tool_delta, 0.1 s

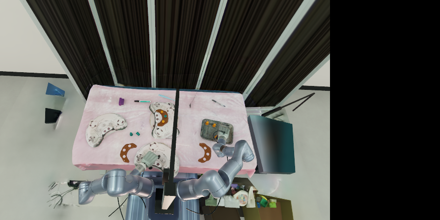R 443 1347 571, -35 92 14, 38 0 93, 35, tips -21 92 122, -37 124 139, -40 79 98, -50 82 79, -68 78 74. L -39 1342 354, 27 96 -4, 60 -14 79, 70, tips -8 78 130, 5 139 142, 15 78 86, 28 81 72, 46 79 68. Camera 1382, 2 86 51, 100 -3 0

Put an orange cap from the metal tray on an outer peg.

R496498508501500500499 L500500500500500500479t500499500i500500500m500500500r500500500
